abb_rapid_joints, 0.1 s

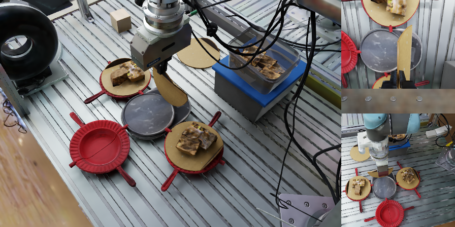R joints -6 -82 86 -94 -90 -5, 556 60 186, 0 0 -100, -1 -100 0, 3. Camera 141 399 729, 44 -39 -81, -65 -76 2
MoveAbsJ [-5.6,-81.6,85.8,-94.5,-90.5,-4.6], vmax, fine, tool0;
g_MoveTo 2.6;

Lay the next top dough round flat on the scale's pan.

MoveAbsJ [-4.4,-81.2,86.5,-95.5,-90.5,-3.4], vmax, fine, tool0;
g_MoveTo 0.0;
